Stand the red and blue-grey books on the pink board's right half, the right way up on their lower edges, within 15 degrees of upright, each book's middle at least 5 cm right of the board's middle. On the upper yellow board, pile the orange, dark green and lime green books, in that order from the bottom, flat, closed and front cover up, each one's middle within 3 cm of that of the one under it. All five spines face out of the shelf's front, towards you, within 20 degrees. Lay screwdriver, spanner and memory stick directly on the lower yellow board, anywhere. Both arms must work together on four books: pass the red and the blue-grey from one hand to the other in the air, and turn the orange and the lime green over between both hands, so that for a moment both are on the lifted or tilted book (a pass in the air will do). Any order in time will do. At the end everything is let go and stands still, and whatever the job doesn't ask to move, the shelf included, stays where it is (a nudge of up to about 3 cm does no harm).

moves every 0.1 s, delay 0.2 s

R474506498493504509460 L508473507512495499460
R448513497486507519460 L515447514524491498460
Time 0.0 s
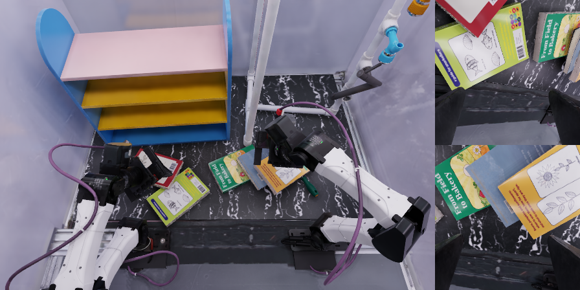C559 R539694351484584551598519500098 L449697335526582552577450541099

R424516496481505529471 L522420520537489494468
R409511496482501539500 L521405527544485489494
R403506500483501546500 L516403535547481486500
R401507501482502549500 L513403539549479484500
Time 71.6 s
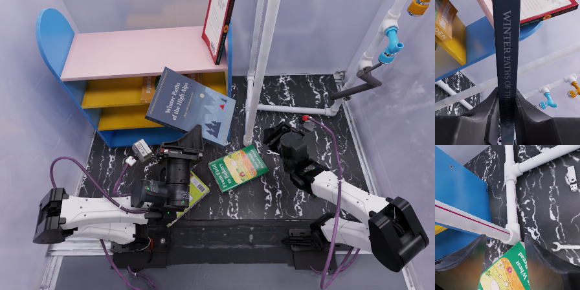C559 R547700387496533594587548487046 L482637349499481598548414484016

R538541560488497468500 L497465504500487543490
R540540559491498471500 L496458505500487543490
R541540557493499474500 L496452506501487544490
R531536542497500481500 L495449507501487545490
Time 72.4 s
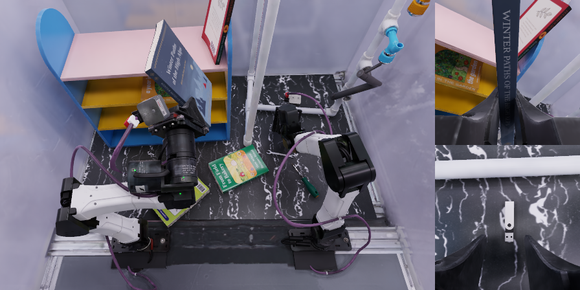C559 R564727412512553584599501485046 L480612351489481598589455501016

R509498507504502500500 L502470508499488547490
R509499506503503500500 L502478507500491540490
R509500505503503500500 L502480506501493534490
R508502504502503500500 L502485505502495526490
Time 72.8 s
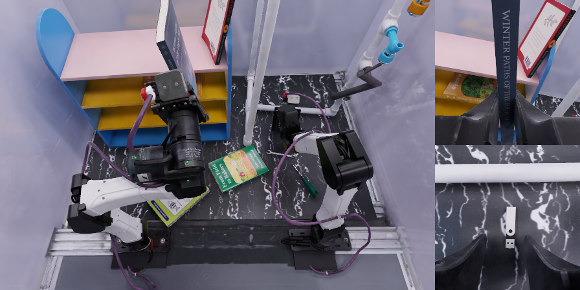C559 R564727414512551585599500487046 L479602352486480597598485511016

R506503502 L503487505503497520490
R504504500 L506490513503498516490
R503503499 L507492521503498514490
R503502498 L507492528504499512490
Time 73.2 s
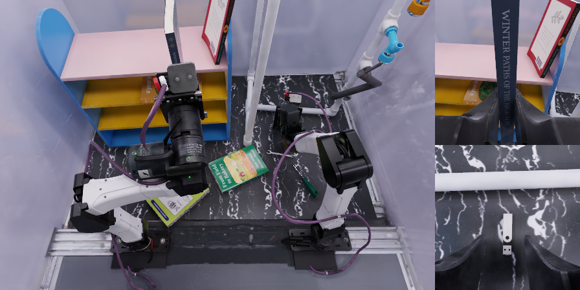C559 R565726415513548587599501485046 L479600353486480597599501515016

R502502498 L507492530504501510490
R502502498 L509492538505503508490
R501502498 L512492546506505508490
R500503498 L516492554506507507490
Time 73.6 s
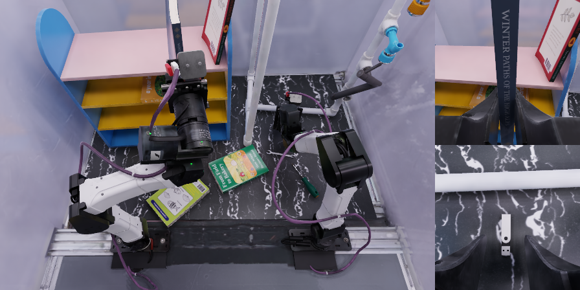C559 R566726416514548587599500484046 L478601360480482596598506521016

R500503498 L520495557505509506490
R500503498 L525505557503510506490
R500503498 L528516556501511507490
R500502498 L526525550500510506490
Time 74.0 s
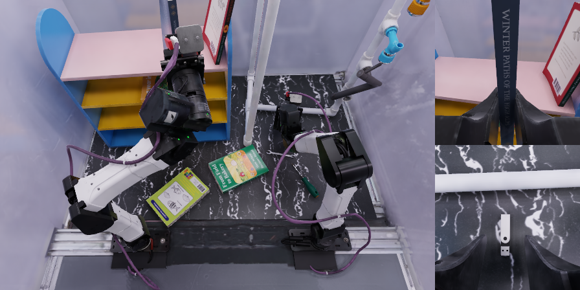C559 R566726416514548587599500484046 L476598376477476594597507525016

R500502499 L520527544500509503490
L512517527501508500490
L507509515501506499490
L505503506501505498490
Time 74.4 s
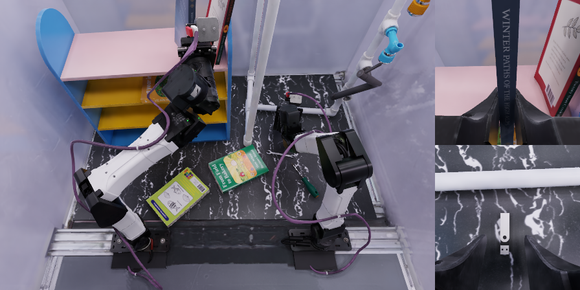C559 R566727415514548586599500484046 L481605389482477596597513521016

L503500503502504498490
L501500503501503498490
L500501503
L499500502
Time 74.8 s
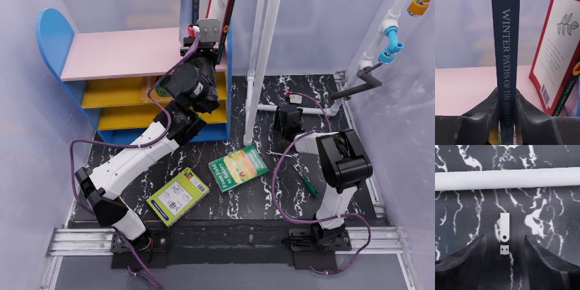C559 R566727415514548586599500484046 L483607391486476596598513518016

L498500501
L498500500
L497499499
L497498499
